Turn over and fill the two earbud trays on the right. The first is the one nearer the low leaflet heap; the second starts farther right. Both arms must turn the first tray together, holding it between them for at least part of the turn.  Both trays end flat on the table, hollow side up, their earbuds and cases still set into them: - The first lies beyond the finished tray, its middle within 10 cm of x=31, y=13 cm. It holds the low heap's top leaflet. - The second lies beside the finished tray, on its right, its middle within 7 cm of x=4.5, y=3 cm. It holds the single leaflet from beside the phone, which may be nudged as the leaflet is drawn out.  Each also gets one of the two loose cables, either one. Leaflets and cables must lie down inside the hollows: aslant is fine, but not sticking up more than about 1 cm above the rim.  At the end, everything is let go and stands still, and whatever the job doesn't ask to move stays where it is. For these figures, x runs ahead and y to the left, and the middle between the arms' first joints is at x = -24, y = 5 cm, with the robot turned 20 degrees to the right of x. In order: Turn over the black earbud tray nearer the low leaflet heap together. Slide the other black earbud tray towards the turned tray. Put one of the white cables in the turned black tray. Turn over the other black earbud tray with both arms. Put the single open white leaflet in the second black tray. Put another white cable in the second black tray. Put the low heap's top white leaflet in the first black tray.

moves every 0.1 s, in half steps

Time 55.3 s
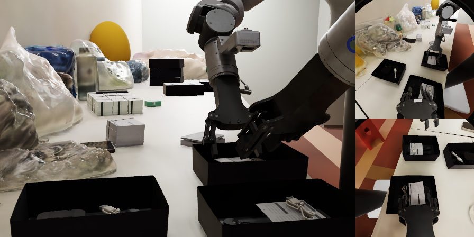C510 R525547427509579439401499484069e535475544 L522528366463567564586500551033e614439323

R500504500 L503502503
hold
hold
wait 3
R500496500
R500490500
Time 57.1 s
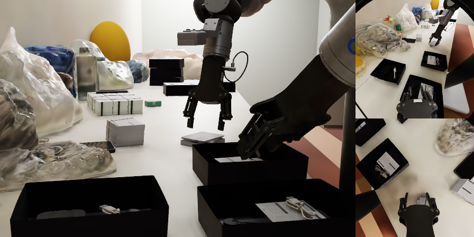C510 R514543470485594471416503554060e552467562 L522529367463567564586500550033e614439323

R503506624514534497500
R504516598510526497500
R506516556505514498500
R504512523
R503506503
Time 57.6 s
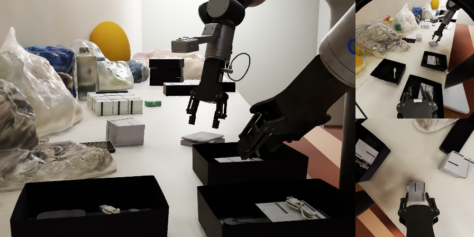C510 R514545486481596479425500566058e560457568 L522529367463567564586500550033e614439323

hold
hold
hold
R496504499
R493508495
R494510493
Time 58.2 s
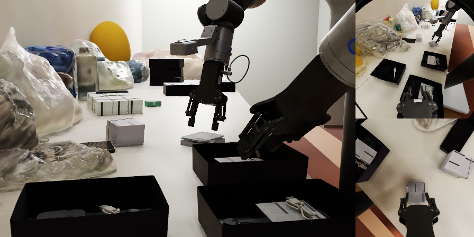C510 R513547486482596479425500566058e559458568 L522529367463567564586500551033e614439323

R494510493
R494512493
R496510494
R498508495
R500510496
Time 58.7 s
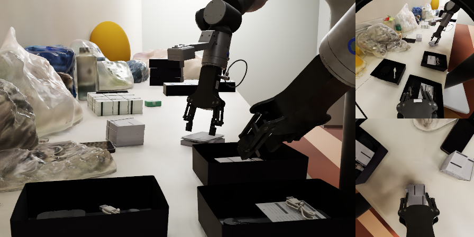C510 R512549485482596479425500566058e558461567 L522529367463567564586500551033e614439323

R499510497
R501506498e488494497
R501504498e488492497
R496500500
R496502500
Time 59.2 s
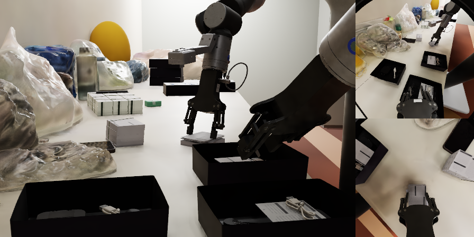C510 R512551484482596479425501566058e557460566 L522529367463567564586500551033e614439323

R496504500
R500500500
R500500500
R500498500
hold
R500496500
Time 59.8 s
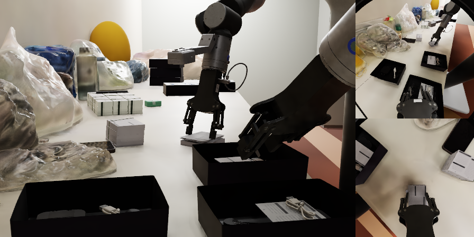C510 R512551484482596479425500566058e557460566 L522529367463567564586500551033e614439323

R500494500
R500494500500500500512
R497494501499500502512
R496498500501500503508
hold
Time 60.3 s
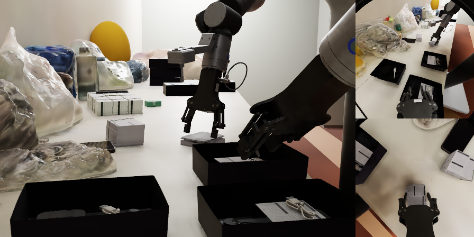C510 R512551485481596479425500566069e557460567 L522529367463567564586500551033e614439323

R501502498
R501504498
R501504498
hold
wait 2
R501500498498498499492
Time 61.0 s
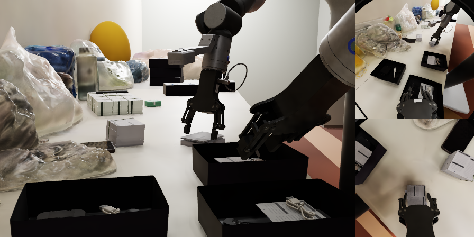C510 R512551484481596479425500566068e557460566 L522529367463567564586500551033e614439323

R501500498498500499492
R499500502500500500494
hold
hold
hold
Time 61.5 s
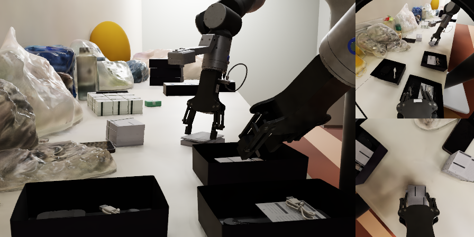C510 R512551484482596479425500566063e557460566 L522529367463567564586500551033e614439323

R503498497
R507498494
R509498493
R510500491
R507504492500500500506
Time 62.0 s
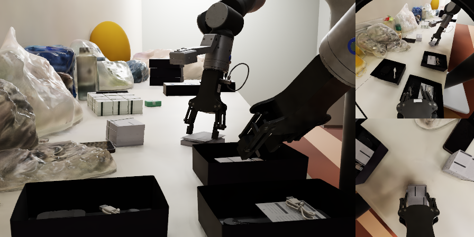C510 R513551484481596479425499566063e557460566 L522529367463567564586500551033e614439323

R505506493500500500506
R505506493e490494498
R503504497e492492499
R498498499500500500493
R498498499500500500493
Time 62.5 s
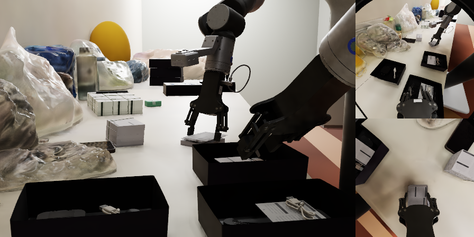C510 R514552483482596479425500566066e556460566 L522529367463567564586500551033e614439323

R498500499500500500495
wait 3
R501498498
R501494498
R499484497
R497474497
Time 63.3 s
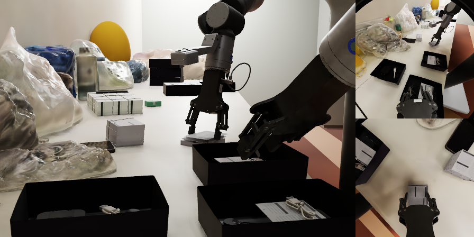C510 R514551483482596479425500566064e556460566 L522529367463567564586500551033e614439323

R488456493
R482446486
R480458486
R485476488
R494490493
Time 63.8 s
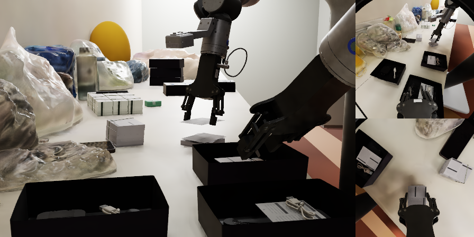C510 R511543481482596480425500566064e554459566 L522529367463567564586500551033e614439323

R495494496
R499496497
R499496497
R499496497
R499496497
hold
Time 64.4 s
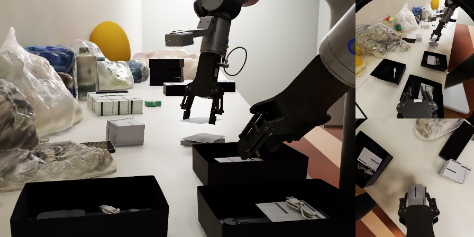C510 R511542481482596479425500566064e554459565 L522529367463567564586500551033e614439323

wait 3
R499496497
R497492497
R484486464495494502500
R471480433491488505500
R458480395488482508500
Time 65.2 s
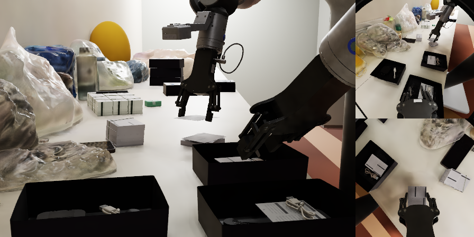C510 R507539472481595475421500561064e549463561 L522529367463567564586500551033e614439323

R449484374487478510500
R452486361486478509500e418534420
R458488361486480507500e417516416
R458486363487482510500
R463486360486482509500
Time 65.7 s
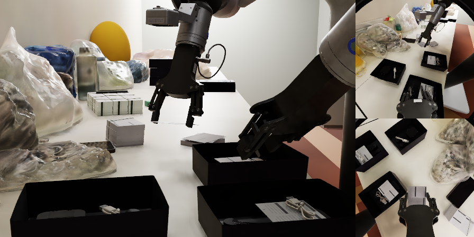C510 R497536442479590462412499548064e532471543 L522529367463567564586500551033e614439323

R474488359487484506500
R476488359489486506500e444496398
R479484356487486506500e449488396
R475482361488486508500
R473484362486490507500
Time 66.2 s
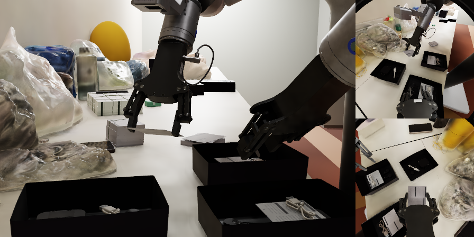C510 R490532403479583448406499535064e519471516 L522529367463567564586500551033e614439323

R474486360487490506500
R455490368485490505500
R438492374483490504500
R423520411486494503500
R422544437488496504500
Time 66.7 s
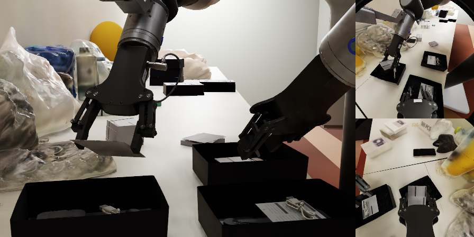C510 R477531373482573434404500527064e517468491 L522529367463567564586500551033e614439323

R444562473495500502500
R471562491497500501500
R492554499
R497546503
R502528501501500498507
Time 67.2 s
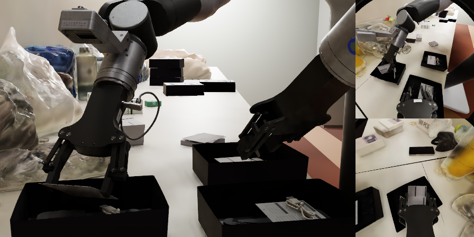C510 R470543370481571433404500527064e520471483 L522529367463567564586500551033e614439323

R502518501501500498507
R501510503500500500505
R501508503
R501506503
R501504503
R501504503
R500506504
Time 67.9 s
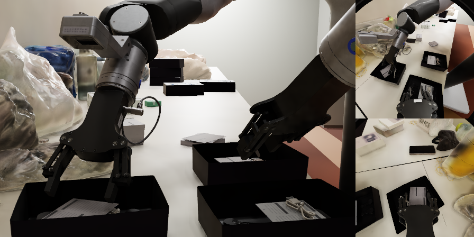C510 R471544370481572433404500527069e520471482 L522529367463567564586500551033e614439323

R499504504
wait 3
R500496500
R500490500
R502452507
R502414512
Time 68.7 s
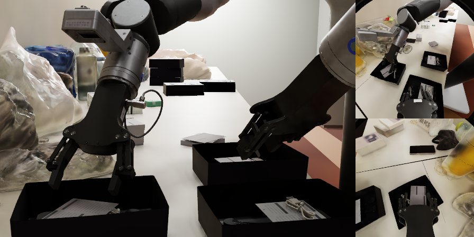C510 R472539371482572433404501527069e519470487 L522529367463567564586500551033e614439323

R511412539495498502500
R522432563494498504500
R536466605495502502500
R552482624493504502500e525532654
R552496624496506500500e539532640
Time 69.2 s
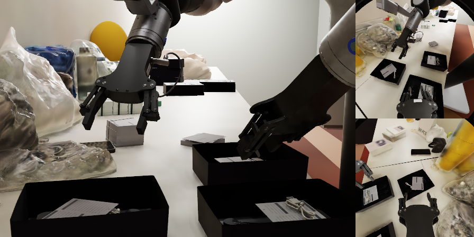C510 R478527390479569430404499527069e517470512 L522529367463567564586500551033e614439323

R549494603494506498500
R532494560
R514498529
R506496507
R501496503
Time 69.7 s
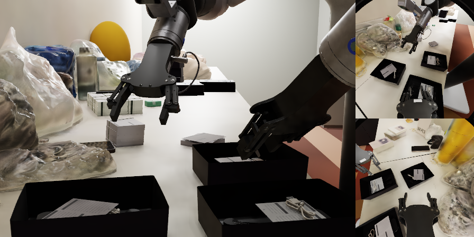C510 R485527404478567429405500530069e523472527 L522529367463567564586500551033e614439323

hold
hold
hold
hold
hold
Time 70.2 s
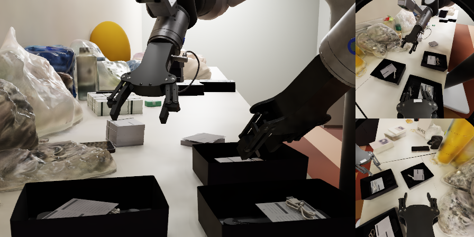C510 R485527404478567429405500530069e523472527 L522529367463567564586500551033e614439323

hold
hold
hold
hold
hold
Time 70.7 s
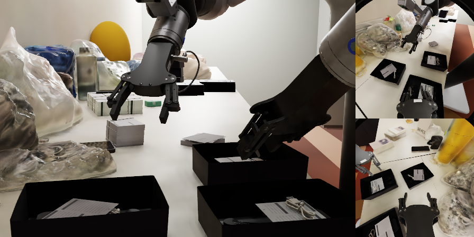C510 R485527404478567429405500530069e523472527 L522529367463567564586500551033e614439323

hold
hold
hold
hold
hold
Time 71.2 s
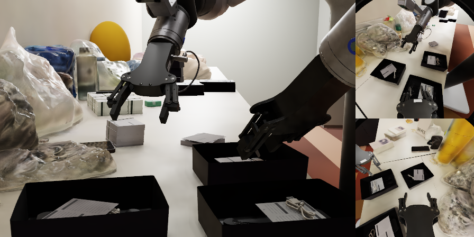C510 R485527404478567429405500530069e523472527 L522529367463567564586500551033e614439323

done
